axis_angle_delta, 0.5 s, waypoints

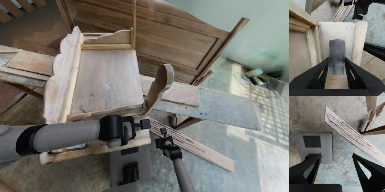R 180 -300 -176, 18 -1 -98, 0 -100 1, 89. L 302 -66 91, -1 -17 -99, -100 -1 1, 43. Base. Camera 282 -90 586, 37 -15 -91, -16 -98 10

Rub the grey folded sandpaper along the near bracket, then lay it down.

right position: 0.0 0.0 0.0; rotation: 0.65 0.56 0.51 0.1
left position: 0.0 -0.8 -3.0; rotation: -0.19 -0.98 0.09 0.7; gripper: 0.0
